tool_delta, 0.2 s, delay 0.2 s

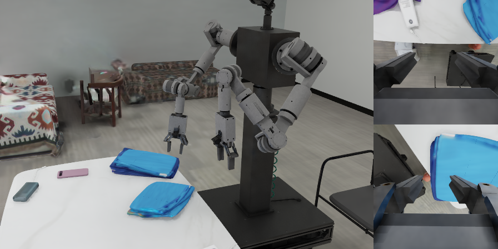R -63 827 1852, -11 99 3, -98 -11 16, 53. L 152 648 1325, 5 100 -1, -35 2 94, 74. Camera 946, 0 34 94, 100 0 0

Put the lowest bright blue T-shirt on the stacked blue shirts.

R494501567499501501502 L499501502500500500500
